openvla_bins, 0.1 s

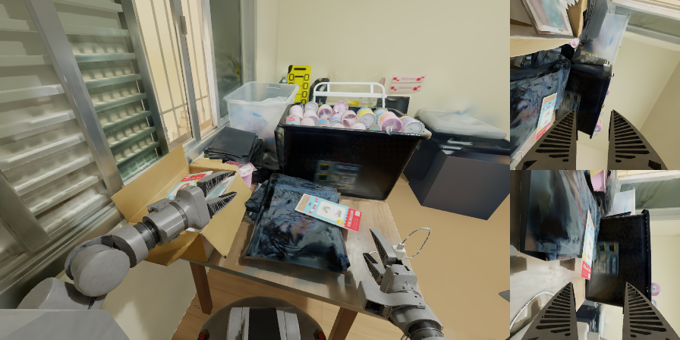R 357 230 632, 9 -39 92, 1 -92 -39, 86. L -74 41 592, 56 -35 75, -17 -94 -30, 56. Base. Camera 649, 0 -86 -50

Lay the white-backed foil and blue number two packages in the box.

131 131 140 127 129 128 185 128 128 128 128 128 128 122 128 128 128
